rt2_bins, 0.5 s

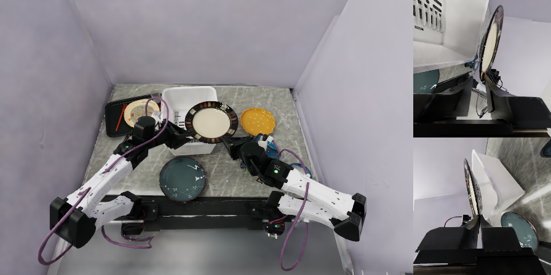R 232 -87 255, 89 30 -34, -30 -19 -94, 5. L 248 68 257, 56 -73 -40, 27 -30 92, 33. Camera -174 17 959, 51 -3 -86, -1 -100 3

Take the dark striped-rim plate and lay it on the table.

0 128 128 129 129 127 128 255 135 119 123 128 128 128 161
